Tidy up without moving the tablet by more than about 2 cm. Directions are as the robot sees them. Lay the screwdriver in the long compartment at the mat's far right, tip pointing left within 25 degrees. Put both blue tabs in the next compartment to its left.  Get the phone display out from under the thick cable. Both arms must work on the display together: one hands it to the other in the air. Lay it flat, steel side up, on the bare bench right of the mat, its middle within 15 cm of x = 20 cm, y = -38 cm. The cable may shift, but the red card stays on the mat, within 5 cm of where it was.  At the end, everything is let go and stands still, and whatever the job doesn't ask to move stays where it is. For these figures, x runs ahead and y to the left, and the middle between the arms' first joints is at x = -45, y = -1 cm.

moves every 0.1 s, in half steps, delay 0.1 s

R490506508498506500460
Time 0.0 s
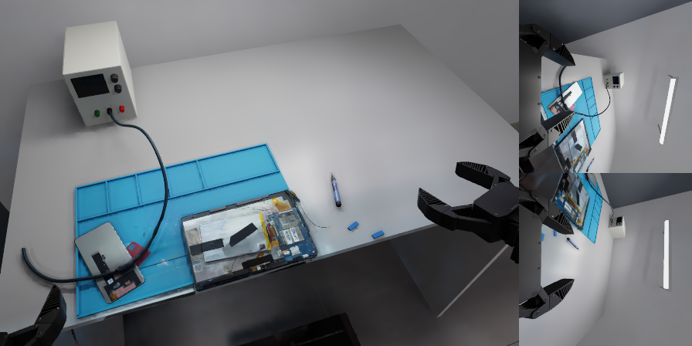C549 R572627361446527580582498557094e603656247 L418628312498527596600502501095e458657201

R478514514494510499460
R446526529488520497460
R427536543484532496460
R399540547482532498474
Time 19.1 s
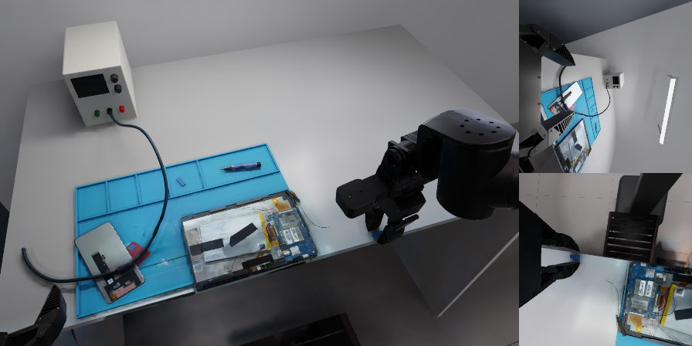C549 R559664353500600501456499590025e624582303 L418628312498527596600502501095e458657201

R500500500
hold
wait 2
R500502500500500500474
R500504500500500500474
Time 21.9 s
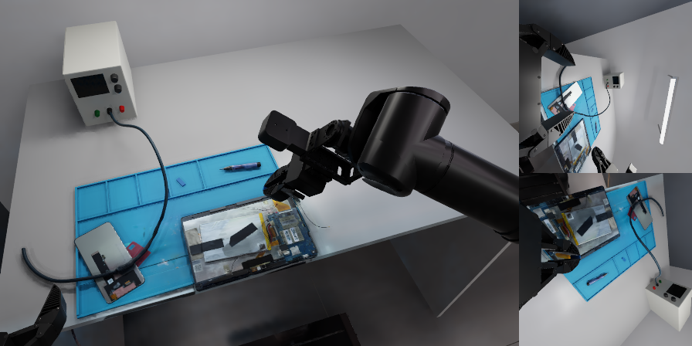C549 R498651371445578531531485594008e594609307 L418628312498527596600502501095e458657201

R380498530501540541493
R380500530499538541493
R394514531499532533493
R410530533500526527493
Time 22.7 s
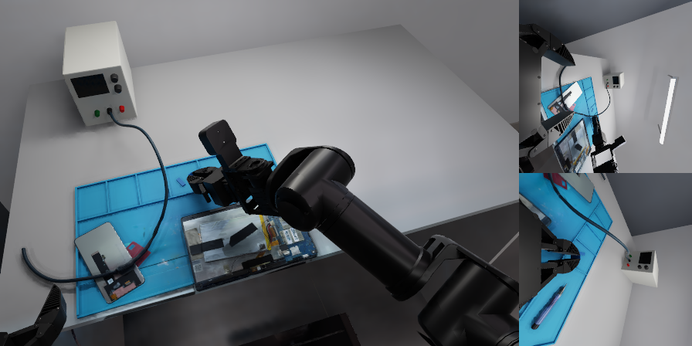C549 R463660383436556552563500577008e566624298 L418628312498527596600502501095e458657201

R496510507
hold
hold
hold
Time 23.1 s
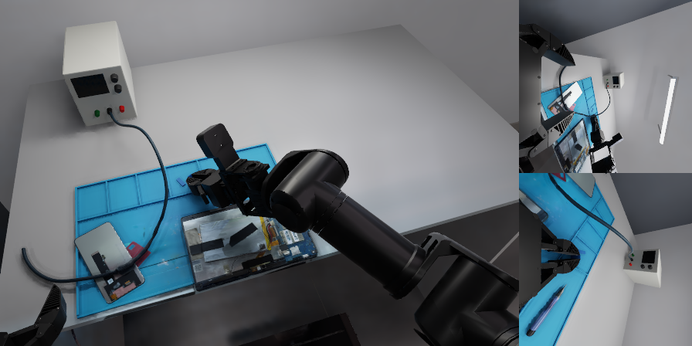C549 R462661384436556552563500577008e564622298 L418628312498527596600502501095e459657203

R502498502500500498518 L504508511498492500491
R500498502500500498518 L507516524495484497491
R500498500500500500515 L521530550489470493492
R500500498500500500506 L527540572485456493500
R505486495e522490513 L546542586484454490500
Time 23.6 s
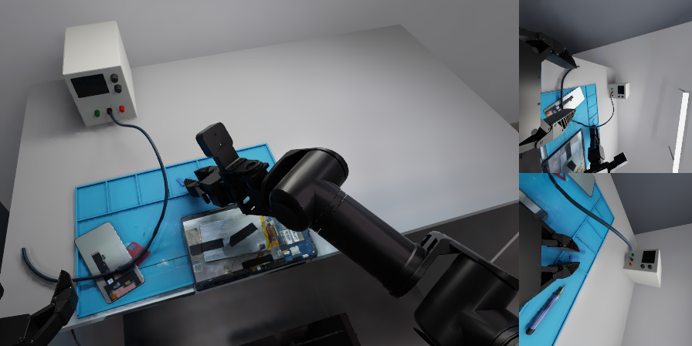C549 R462661384436556552563500577024e565622299 L417634318479534592597500522086e463658209

R512470492e529486519 L545546590484452490500e532486592
R530440484503490497500 L541554589480456489500
R537420465501480496500 L522574585473444486500e479470583
R550422460503464495500 L517590578468450480500e468464587
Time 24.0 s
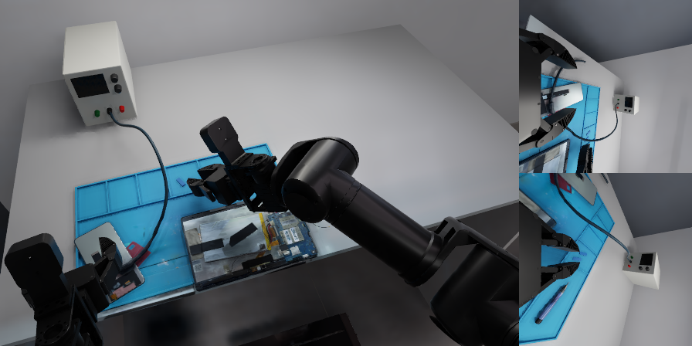C549 R466654380435558548560500580024e572619302 L423642332458543580588499547086e469656224

R554434453504450493500 L510608564461458475500e467460589
R562454455503446488500 L503598542462470477500e467464572
R555460455503446486500 L497574524470484481500e470470553
R554464459503448486500 L493528513487496493500
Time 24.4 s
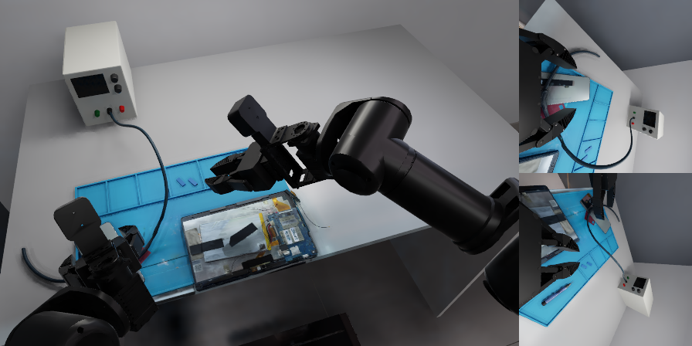C549 R477642370425562522527498596024e588610308 L425657341451562561578500563086e465652235

R553466459503448488500 L493502503
R554466459503446488500
R556468461503448486500 Le468498487
R557468464501450486500 Le458498484
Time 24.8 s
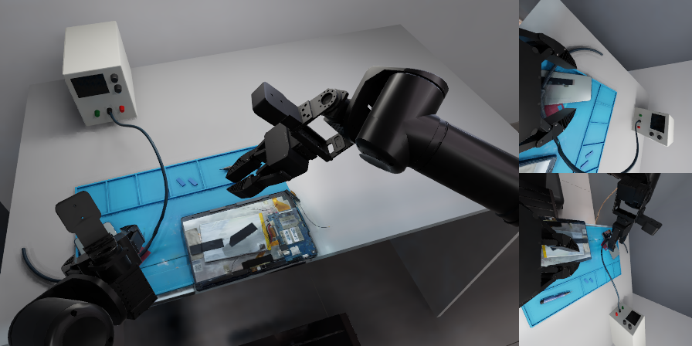C549 R489634358429569488480497598024e597597311 L425658342452564559577499564086e462650237

R556468463501452488500 L496504499
R545472473502462492500
R538478478501468494500
R526486485501478494500 Le456494484
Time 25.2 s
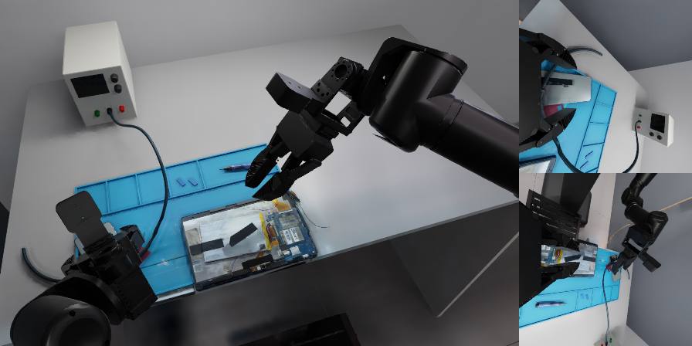C549 R498629351439573469453499588024e598591312 L424659342451564559577500564086e459650236

R516490493501488496500 Le453494483
R505496495 L497504497
hold
hold
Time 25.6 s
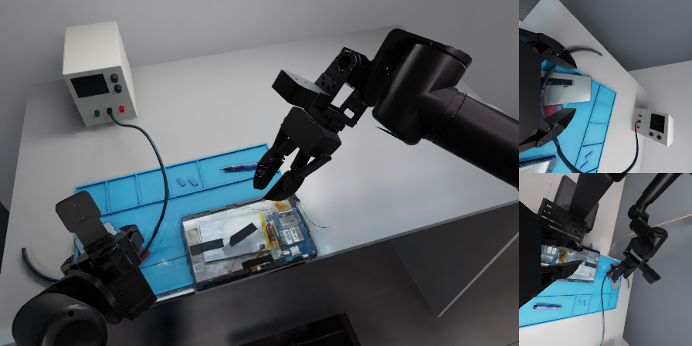C549 R501627349444574464446500584024e598590312 L424658342451564559577501564086e454649235

hold
hold
hold
hold
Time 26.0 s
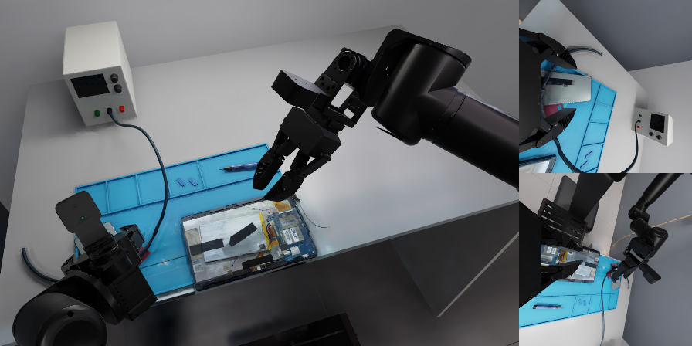C549 R501627349444574464446500584024e598590312 L424658342451564559577500564086e454649234

hold
hold
L500506502
L500512502
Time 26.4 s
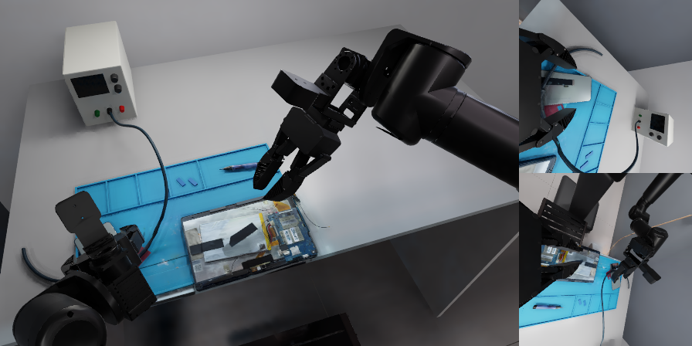C549 R501627349444574464446499584024e598590312 L424659342451564559577500564086e453649234

L498512502
L498512500500502500500e477498484
L500514500e473496484
L498516500
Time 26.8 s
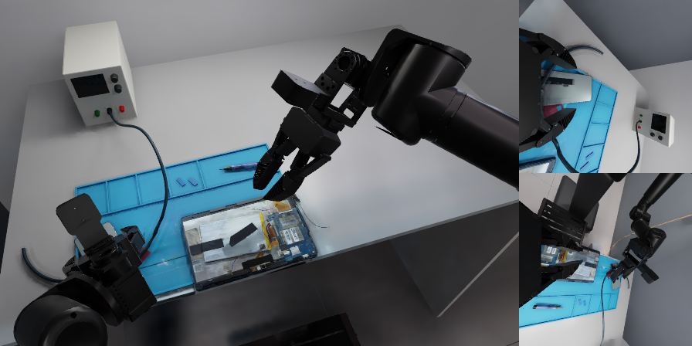C549 R501627349444574464446499584024e598590312 L424661343451564559577500564086e451649233

L504516501
L500514500
L500514500
L500512500e484498488
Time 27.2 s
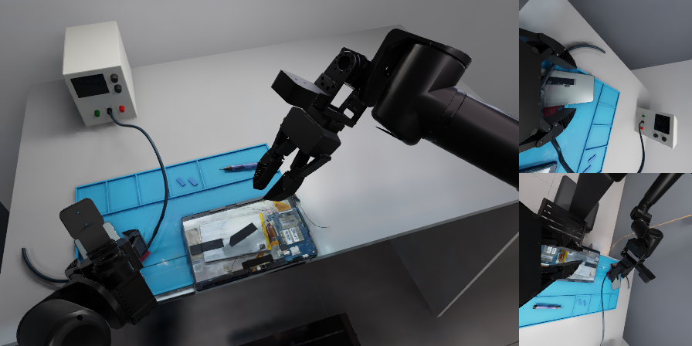C549 R501627349444574464446499584024e598590312 L424663343451564559577500563086e449649231

L500510500e482498488
L498512498
L500514498
L500518498
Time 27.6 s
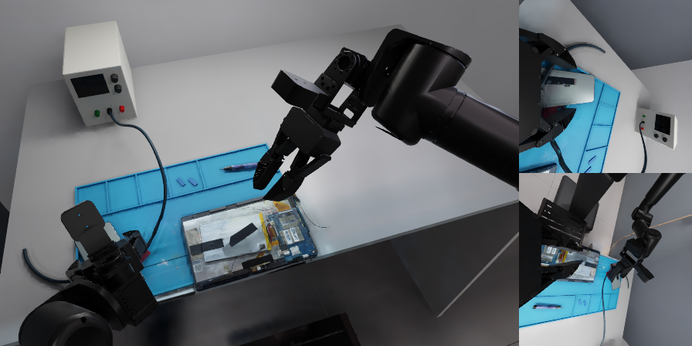C549 R501627349444574464446499584024e598590312 L424664343451564560577499564086e447648230

L500500500500500500500
L500500500
hold
hold
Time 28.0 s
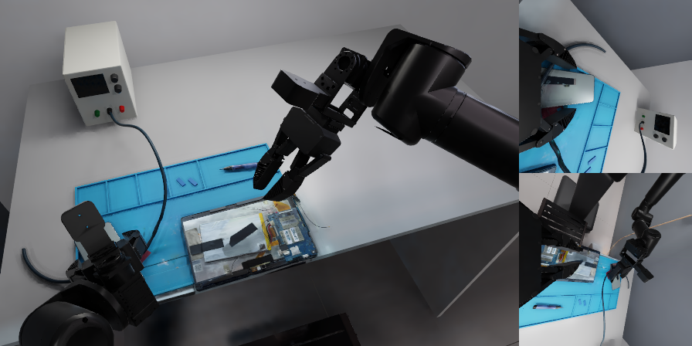C549 R501627349444574464446499584024e598590312 L423664343451563560577500564086e447648230

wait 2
L500500500500500500476
L500500500500500500476
L500500500500500500480
L502504498500500500488
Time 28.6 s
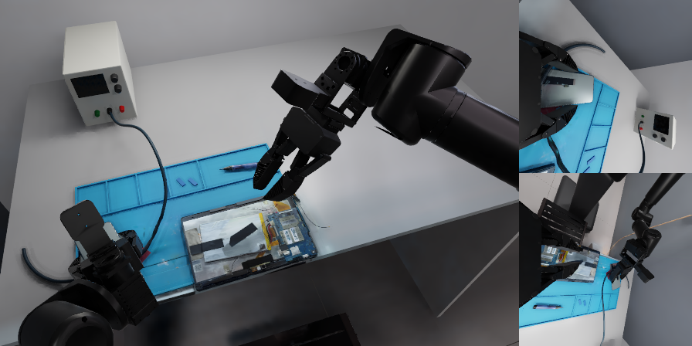C549 R501627349444574464446499584024e598590312 L423664343451563560577499564075e447648230

L502504498500500500488
L500504498500500500488
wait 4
R500500500500500500540 L500492500505500505490
R500500500500500500540 L500480500512500511490
R500500500500500500540 L497464503524500520490
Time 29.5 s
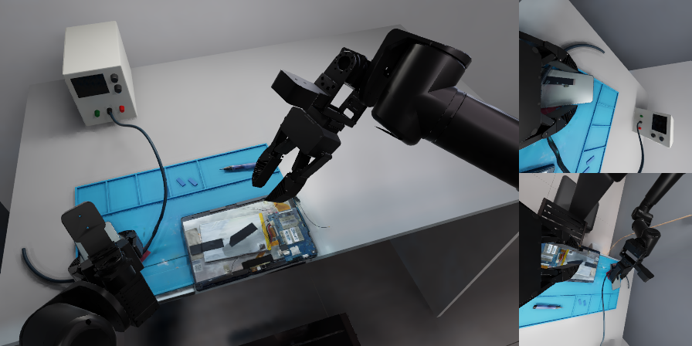C549 R501627349444574464446499584052e598590312 L423663343449559562577500564075e447649227

R500500500500500500540 L494450509533502526490
R500500500500500500530 L494450515535502528490
R500500500500500500519 L489450520536502531490
R500500500500500500508 L483458531529502525490
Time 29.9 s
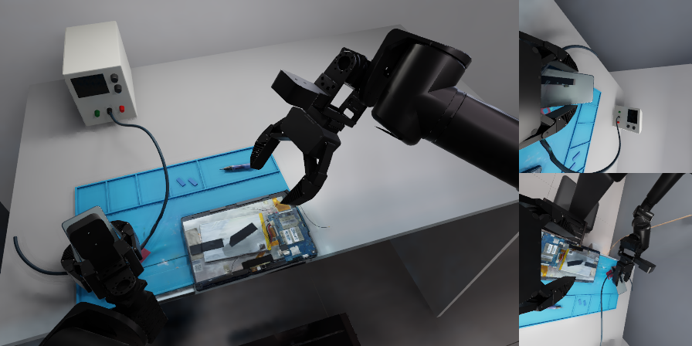C549 R501627349444574464446499584090e598590312 L420653346440534572577500564075e445650221

L473470537521500517490
L468448542502500500490
L468430540485500486490
L503406523481518485490
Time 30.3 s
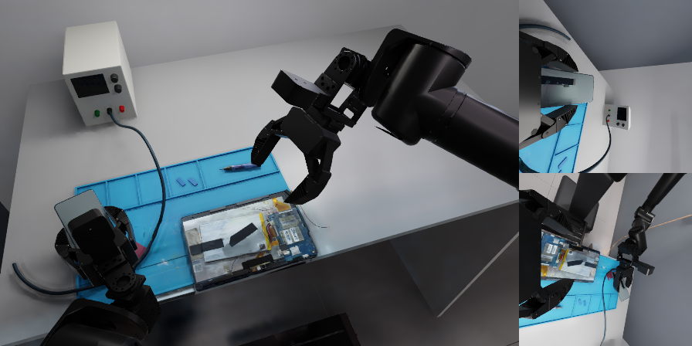C549 R501627349444574464446499584095e598590312 L415647354440530574578501563075e442647225

L544416504476536486490
L564442488482548496490e466472513
L573458484491554502490e461478489
L579482477491556502490
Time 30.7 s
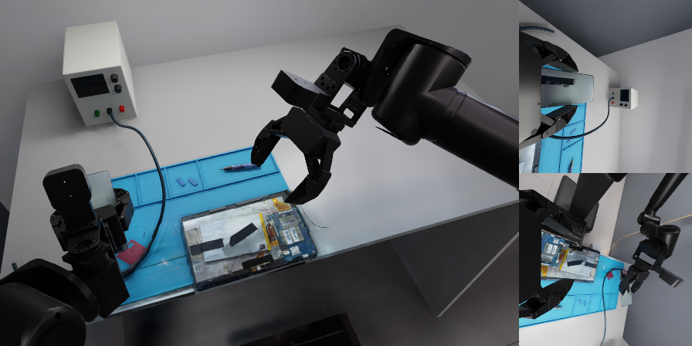C549 R501627349444574464446499584095e598590312 L427638353465544582593503538075e436640231

L579486479491556504490
L576482480491556504490
L578484481491556504490
L576484480491556504490
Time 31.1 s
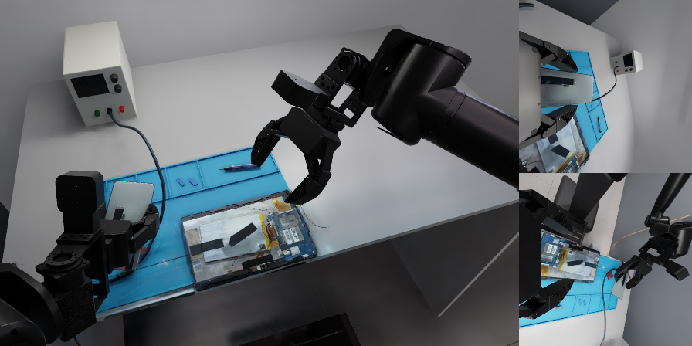C549 R501627349444574464446499584095e598590312 L447637348506552585599505490075e424631227

L579486479490558506490
L576486480490556506490
L578486481491556504490
L580486481491558504490
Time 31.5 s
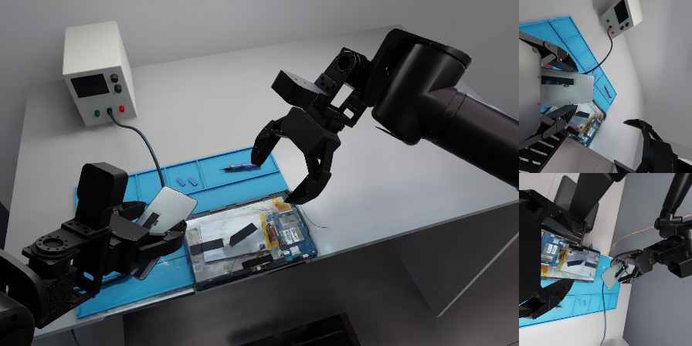C549 R501627349444574464446499584095e598590312 L464636343540560570586503449075e416619230

L580488481491558504490
L591490490491552504490
L599492498493548505490
L595492515498532502490
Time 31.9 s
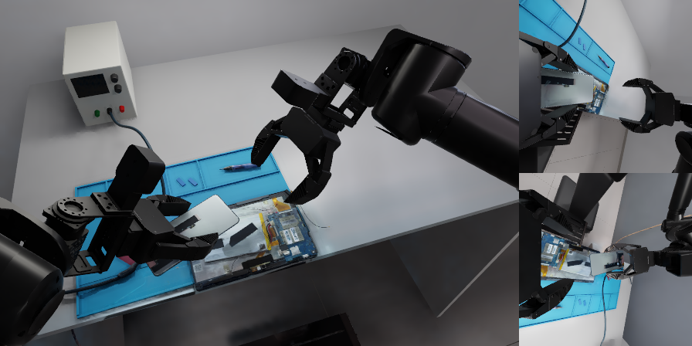C549 R501627349444574464446499584095e598590312 L483635340562565544559499419075e416610238

L577496532500514502490
L553498527
L533494518
L512494511
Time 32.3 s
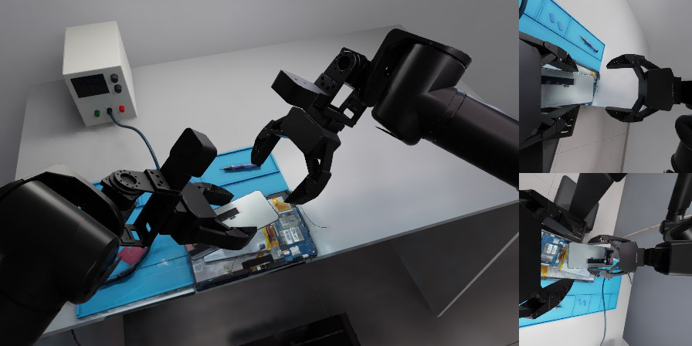C549 R501627349444574464446499584095e598590312 L494636344564566540554499416075e422609248

L505494505e507508506
L502494502e504508501
L504494499
L504494499
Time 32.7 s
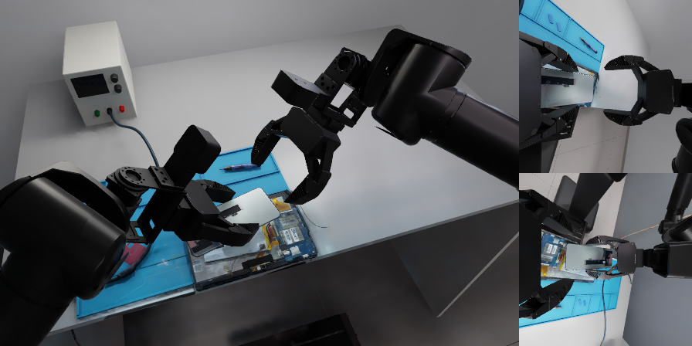C549 R501627349444574464446499584095e598590312 L495636345563566540554499416075e423610249

L504494499
L502496500
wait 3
R495510497500502500500
R492522492500504500500
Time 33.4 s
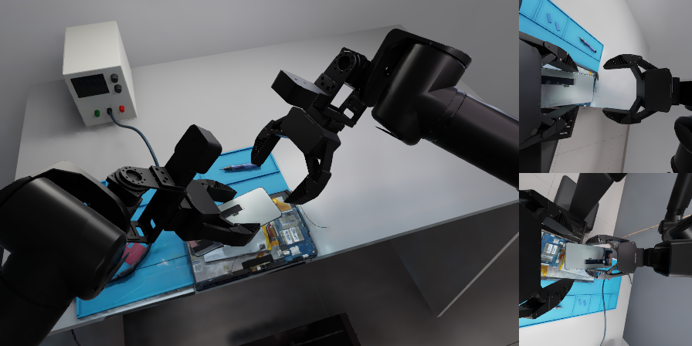C549 R501627349443574465446499584095e598590312 L495635345564566540554499416075e423610249

R489536485498504500500
R489546483
R492538488
R495528493
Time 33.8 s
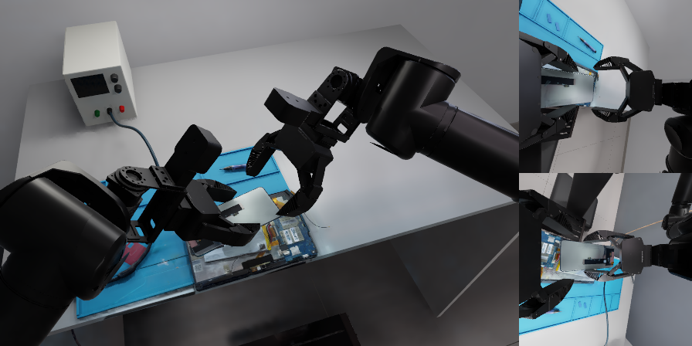C549 R498634347443574466448499586095e598593312 L495635345564566540554499416075e423610249

R497512497
R500506498
hold
hold
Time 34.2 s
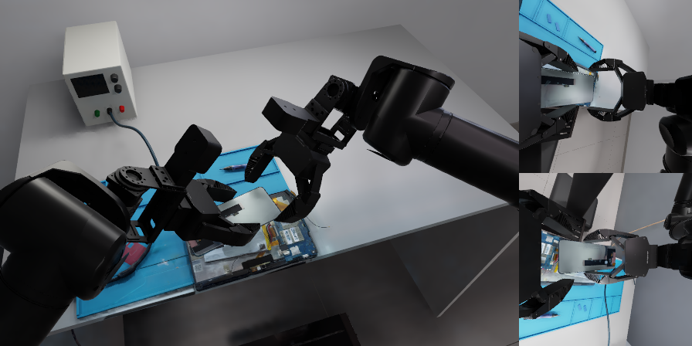C549 R497636347443574465448500585095e598594311 L495635345564566540554500416075e423610249

R502502500500502500467
R502500500500502500467
R502500498498500500472
R500498498500500500487
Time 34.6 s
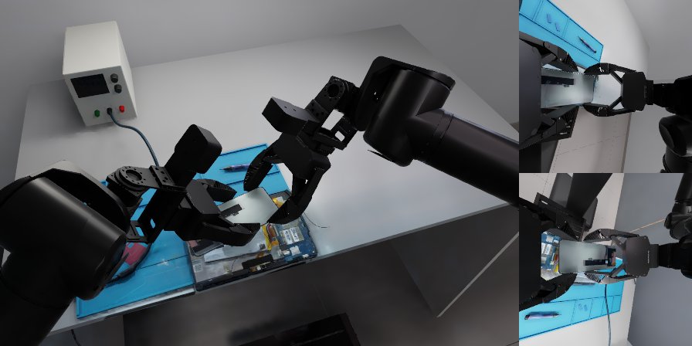C549 R498637347443574466449500586075e598594311 L495635345564566540554500416075e423610249

R500500498500500500488
R500500500500500500488
R500500500500500500488
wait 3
L500500500500500500520
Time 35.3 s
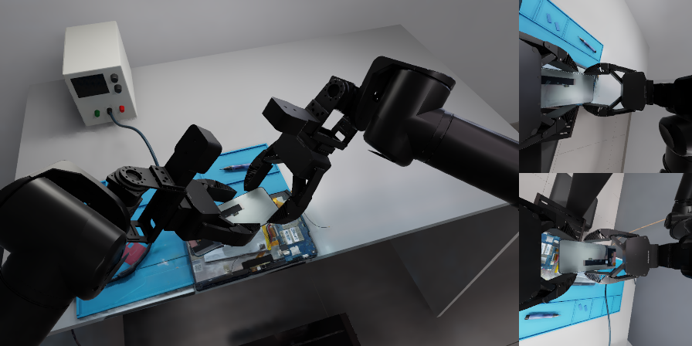C549 R498637347443574466449500586075e599594311 L495635345564566540554499416075e423610249

L500500500500500500520
L500500500500500500517
L500500500500500500508
R512500509 L493490494
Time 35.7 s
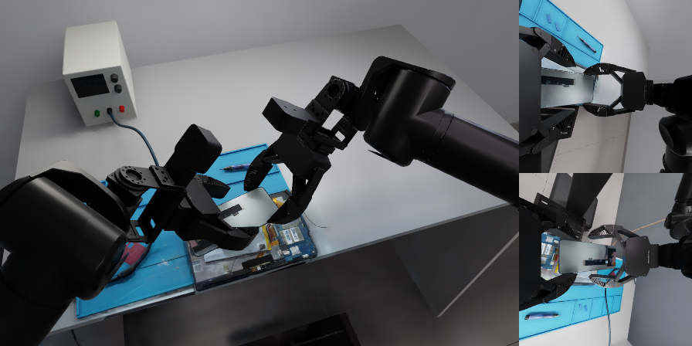C549 R498637347443574466449500586075e599594311 L495635345564566540554500416093e423609249

R527500516 L484478490
R561502540500504500490 L464460477
R586504556500506500490 L450448466
R601510570500516500490 L432452458
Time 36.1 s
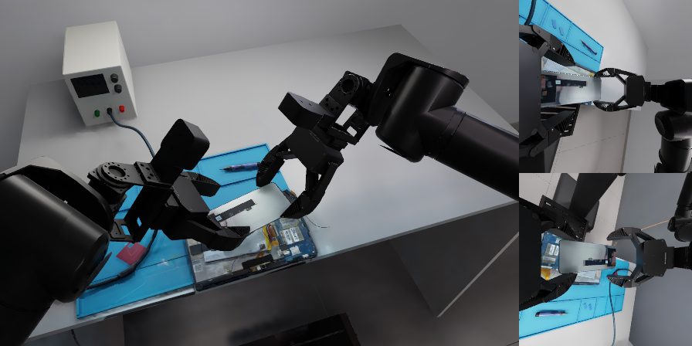C549 R506637351442574466448500586075e602594310 L490629342564566540554499416094e420607246

R603514569500522500490 L423464452
R606518567500528500490 L430478457
R604520565500532500490 L445486463
R604520565500534500490e549518476 L465494474
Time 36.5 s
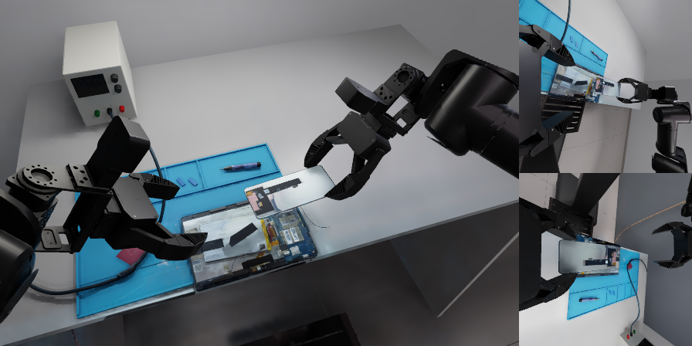C549 R530640366437574477466500594075e614595307 L475622332564566541554500416094e412602235

R604520565500534500490e540520478 L477496483
R604520565500534502490 L492500490e500508492
R606522565500534500490 L497504495e502510498
R606522565500534500490 L503506497
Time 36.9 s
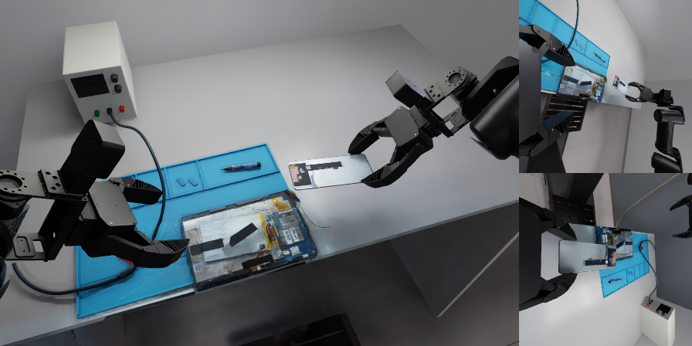C549 R549644378434574491486500599075e621597303 L472621331563566541554500416094e410602232

R606520565500534500490 L503504497
R607524563500534500490
R605524563500534500490 L500504498
R581540549500526500490
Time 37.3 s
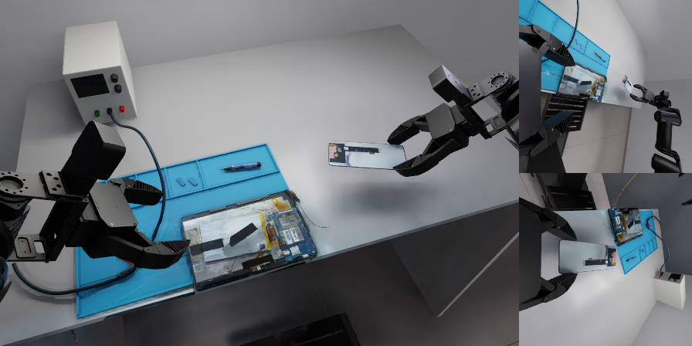C549 R570649391433574507510500599075e624598301 L472621331564566541554500416094e410602232

R559554538500518500490e476526507
R529562519500510500490
R511556507500506502490
R503542503
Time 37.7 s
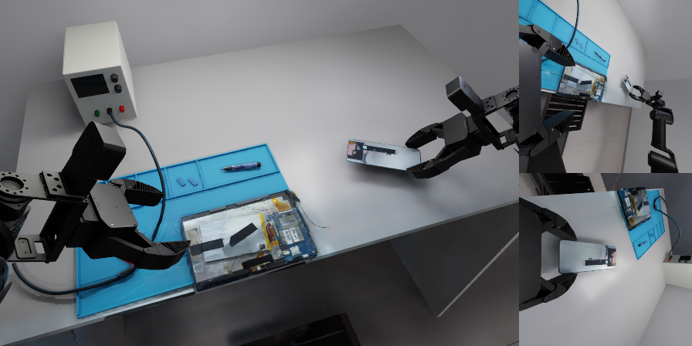C549 R581661397435574514521500598075e620602302 L472621330564566540554500416094e410602232

R500530502
R502514502
R502506500
hold
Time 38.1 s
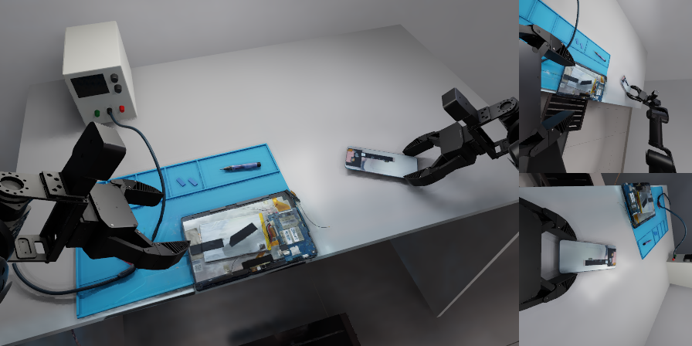C549 R580664397434574514522500598075e618604303 L472621330564566540554500416094e410602232

hold
R502500502500500500520
R502498502500500500520
R500498502500500500517
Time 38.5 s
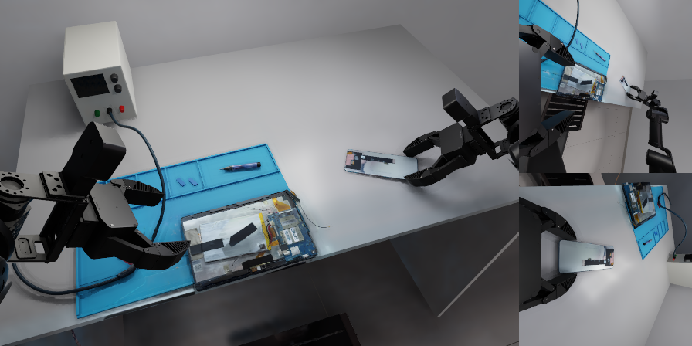C549 R581665397435574514522500598081e618604303 L472621330564566540554500416094e410602232

R498500500500500500508
R504482499
R511464498
R525432498
